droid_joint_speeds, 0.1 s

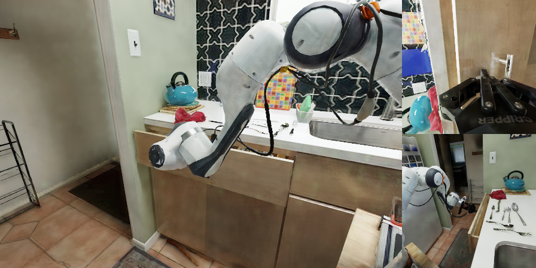R joints 9 45 8 -97 -80 105 51, 676 -40 -93, 24 -88 -41, -10 39 -91, 0. Camera 137 522 298, 67 -66 -34, -70 -71 0

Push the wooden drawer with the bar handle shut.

[-0.14, 0.04, -0.10, 0.05, -0.13, 0.19, -0.04, 1.00]
